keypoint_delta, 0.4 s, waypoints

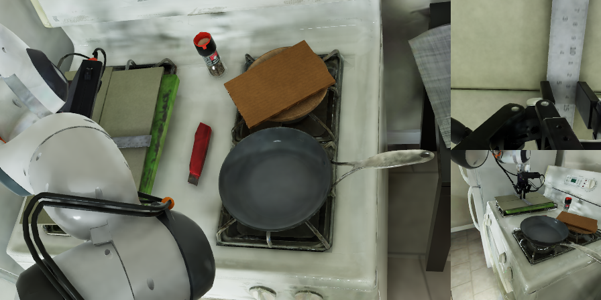R -539 825 550, 0 100 1, -9 1 -100, 26. Camera 901, -24 84 49, 96 28 0

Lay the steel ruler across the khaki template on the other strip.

R501500499502500516498500486
